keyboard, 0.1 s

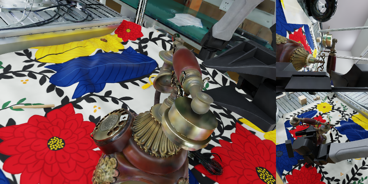R 148 150 260, -91 23 -35, -23 -97 -3, 60. Camera 369, 14 60 79, 98 -22 0

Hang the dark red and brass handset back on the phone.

> d3 r4 w1 k1 x1
